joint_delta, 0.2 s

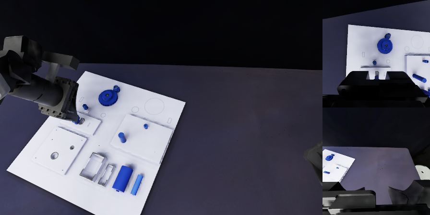R joints 1 72 72 -43 0 0, 332 -245 233, 74 2 -68, 2 -100 0, 73. L joints 8 132 114 -55 16 23, 480 291 50, 32 -22 -92, -31 -94 12, 10. Camera 225 9 538, 53 5 -85, 5 -100 -3

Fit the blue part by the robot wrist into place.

L497504509495504503490
